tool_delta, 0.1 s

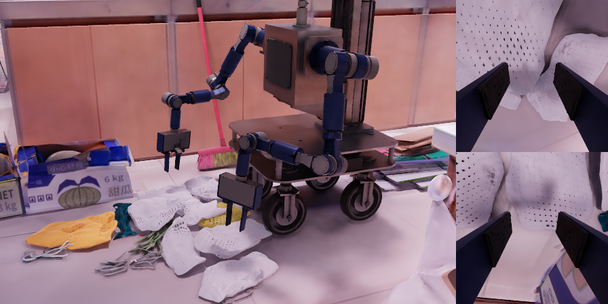R -256 829 2064, -11 99 -3, -72 -10 -69, 51. L 26 831 1531, -11 99 -4, 82 7 -57, 51. Camera 960, 0 34 94, 100 0 0

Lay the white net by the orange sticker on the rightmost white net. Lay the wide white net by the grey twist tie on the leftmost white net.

R507507527509505486497 L523491528494509522497
